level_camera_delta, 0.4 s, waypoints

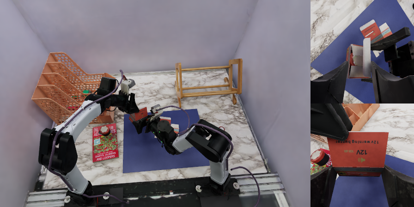R -87 830 465, -66 7 75, 73 31 61, 81. L -119 769 499, 70 61 37, 67 -39 -63, 43. Camera 934, -1 83 56, 100 2 0

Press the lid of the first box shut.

R500500500500500500488 L486536513499503500501
